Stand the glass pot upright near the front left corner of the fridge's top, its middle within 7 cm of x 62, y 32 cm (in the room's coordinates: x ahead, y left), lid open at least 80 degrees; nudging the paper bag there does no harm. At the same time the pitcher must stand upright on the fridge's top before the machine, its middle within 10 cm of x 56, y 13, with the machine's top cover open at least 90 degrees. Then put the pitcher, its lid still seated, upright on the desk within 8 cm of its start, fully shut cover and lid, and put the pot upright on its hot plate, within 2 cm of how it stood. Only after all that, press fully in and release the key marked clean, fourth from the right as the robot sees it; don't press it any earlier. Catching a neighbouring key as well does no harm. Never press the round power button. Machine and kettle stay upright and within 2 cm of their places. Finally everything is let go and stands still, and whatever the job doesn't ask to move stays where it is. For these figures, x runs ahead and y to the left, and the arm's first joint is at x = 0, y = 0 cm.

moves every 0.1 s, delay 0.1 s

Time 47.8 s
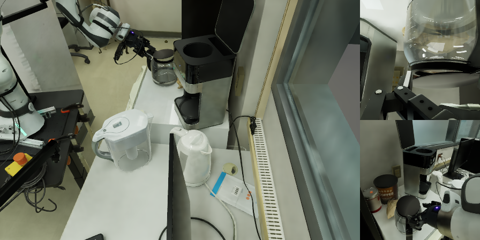C545 R467668539582557492507505600088e356554480

R492508501
R493506499
R495504498
R496503496
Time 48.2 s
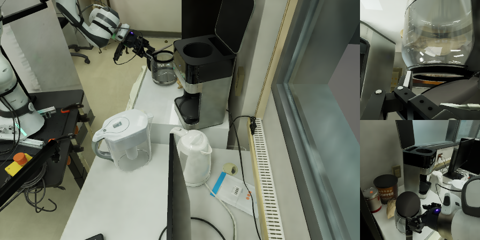C545 R465669541582557492506505600088e356555481

R496503496
R496503496
R496503496
R496503496
R496503496
R496503496
R496503496
R496503496
R498502496498499501500
R500501496497496501500
R501500496496494501500
R503499496495492501500
R505499497496487500500
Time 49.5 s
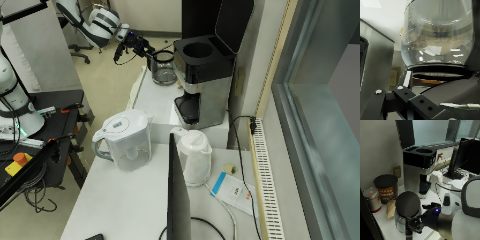C545 R466669541582556494503506600088e356555480

R506499497497482498500
R507499497498479497500
R506499496499479496500
R505500497500479496500
